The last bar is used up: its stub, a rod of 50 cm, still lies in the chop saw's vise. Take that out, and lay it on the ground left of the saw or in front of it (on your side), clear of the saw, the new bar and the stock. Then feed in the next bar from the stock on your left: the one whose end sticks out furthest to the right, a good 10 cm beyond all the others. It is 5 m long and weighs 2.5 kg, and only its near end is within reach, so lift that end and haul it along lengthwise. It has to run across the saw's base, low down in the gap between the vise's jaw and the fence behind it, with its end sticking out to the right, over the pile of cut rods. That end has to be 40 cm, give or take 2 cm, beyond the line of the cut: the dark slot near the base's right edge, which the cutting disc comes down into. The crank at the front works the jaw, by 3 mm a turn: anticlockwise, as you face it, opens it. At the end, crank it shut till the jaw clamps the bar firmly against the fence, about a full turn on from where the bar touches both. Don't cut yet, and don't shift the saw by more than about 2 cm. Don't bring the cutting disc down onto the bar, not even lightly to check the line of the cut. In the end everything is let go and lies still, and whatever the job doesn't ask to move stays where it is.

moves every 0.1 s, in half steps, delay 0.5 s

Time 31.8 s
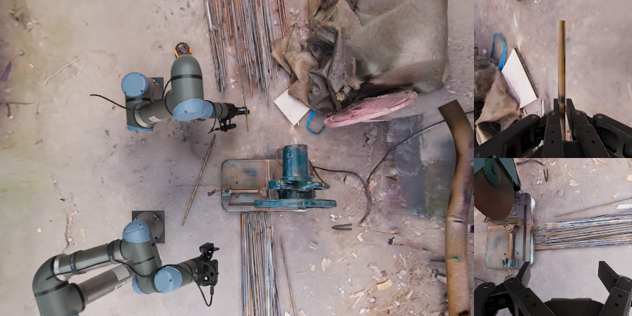C588 R467867157545589498497500400087 L497977314565576506424565493011

L520500458500500496490
L522500457501500494490
L520502460
L522502457500500496490
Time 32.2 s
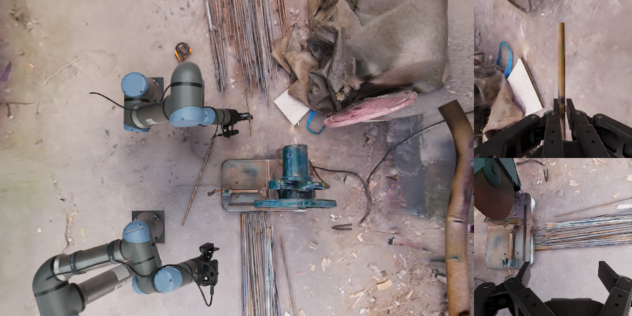C588 R467867157545589498497500400087 L501977307567574506426567493011

L520502458
L522500457500500496490
L522500459
L522500457502500496490
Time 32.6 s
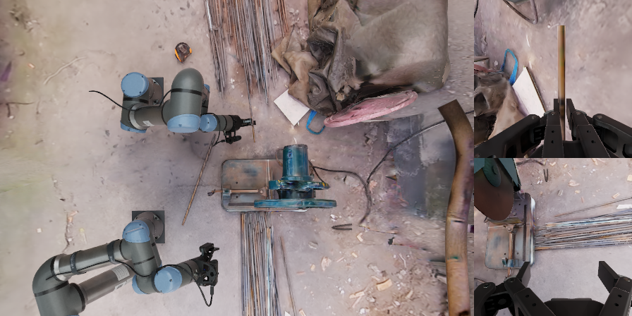C588 R467867157545589498497500400087 L505977301569572507428569493011

L522500457500498496490
L520500458
L522500457500500496490
L520500458
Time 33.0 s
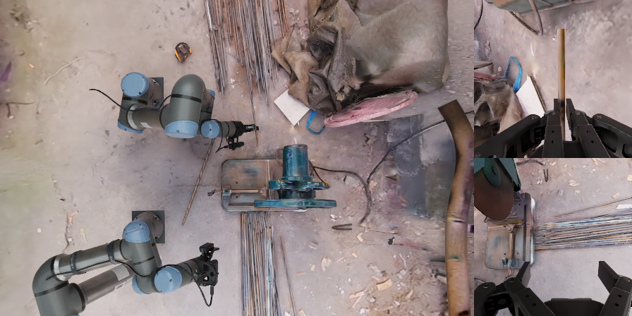C588 R467867157545589498497500400087 L509977294570571507430571493010

L522500457502500496490
L522500457
L522502457500500496490
L516504458
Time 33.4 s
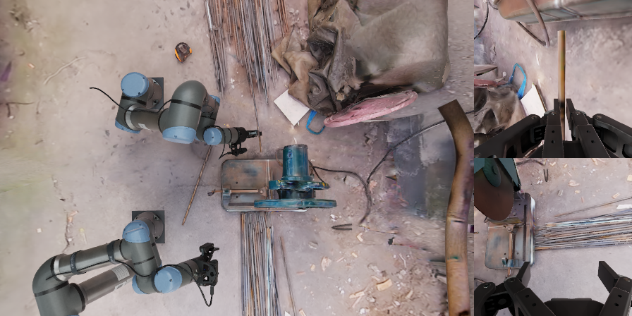C588 R467867157545589498497500400087 L512976287572569508431572492010

L512508457
L508510459
L506510463
L503508474
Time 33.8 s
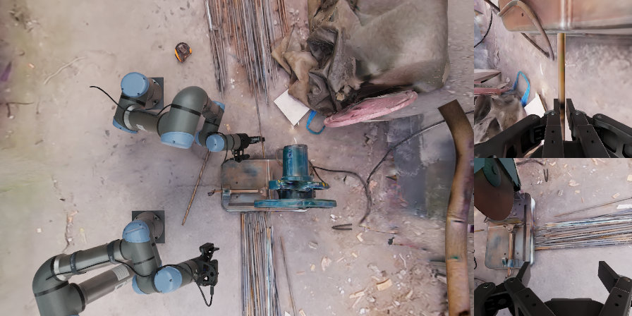C588 R467867157545589498497500400087 L516977280573568509433574493011

L502506480
L501504490
L499502494
L500502496500500498522
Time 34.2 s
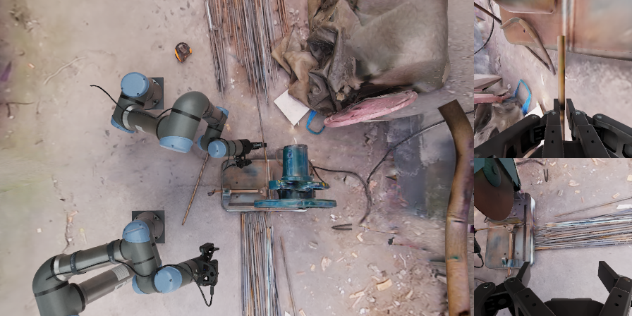C588 R467867157545589498497500400087 L518978273574567509433574492011

L500502496500500498521
L500502496500500500521
L500502500500500502513
hold
